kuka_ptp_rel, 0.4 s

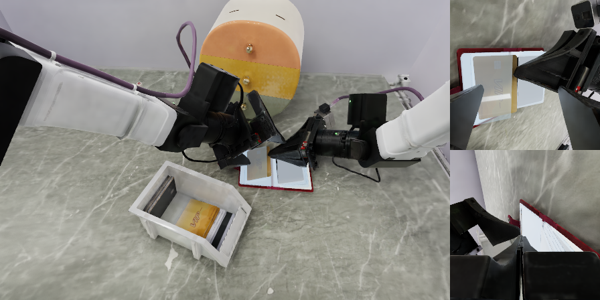R joints 2 121 53 27 -53 47, 401 -139 31, 43 82 -39, -5 -41 -91, 0. L joints -41 123 78 9 9 -58, 385 -105 58, 50 -64 -59, -1 -68 73, 91. Camera -14 -20 501, 66 -1 -75, 1 -100 3

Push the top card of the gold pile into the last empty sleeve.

R: PTP_REL {A1 0.18, A2 -0.79, A3 0.58, A4 -2.24, A5 1.75, A6 -1.19}
R: GRIP(7.0)
L: PTP_REL {A1 0.00, A2 0.04, A3 0.07, A4 -0.06, A5 -0.01, A6 0.00}
L: GRIP(91.7)
